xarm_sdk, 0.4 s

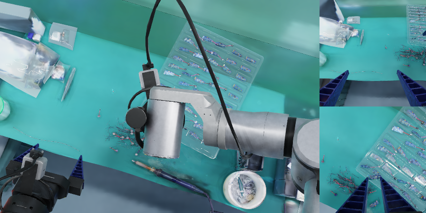R 367 16 50, 26 13 -96, 32 -94 -4, 27. L 244 228 89, 80 -10 -59, -14 -99 -2, 103. Camera 197 -15 1016, 19 2 -98, 12 -99 0
right.set_servo_cartesian([367.0, 16.4, 49.7, -177.5, -16.7, 18.3])
right.set_gripper_position(222)
left.set_servo_cartesian([244.0, 228.1, 88.5, -177.8, -54.0, -9.7])
left.set_gripper_position(850)

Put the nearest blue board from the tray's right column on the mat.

right.set_servo_cartesian([386.9, 68.1, 43.2, -179.2, -20.4, 34.5])
right.set_gripper_position(0)
